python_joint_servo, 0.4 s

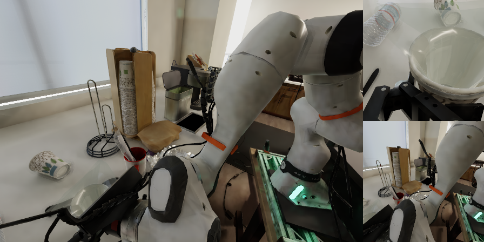R joints 29 38 13 -106 -112 129 -42, 639 385 102, 89 -13 -44, -14 -99 0, 82. Camera 381 555 528, 20 -86 -48, -96 -27 10
arm.servo_j([0.505, 0.669, 0.228, -1.849, -1.961, 2.255, -0.738])
arm.gripper.move(0.082)

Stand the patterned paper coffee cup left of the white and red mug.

arm.servo_j([0.534, 0.759, 0.215, -1.801, -1.991, 2.209, -0.684])
